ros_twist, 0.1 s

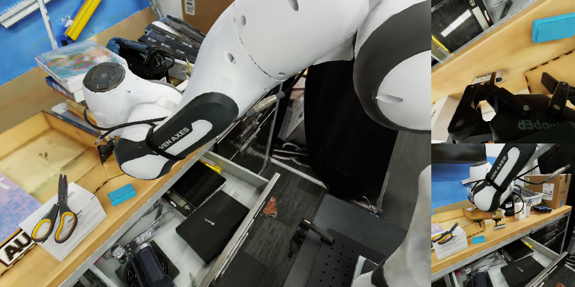R 680 123 398, 29 -17 -94, 49 87 0, 84. Camera 200 377 935, 43 -58 -69, -80 -60 0

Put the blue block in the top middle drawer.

twist: {linear: {x: -0.012, y: 0.021, z: 0.001}, angular: {x: 0.01, y: 0.03, z: 0.44}}
gripper: {position: 0.084}
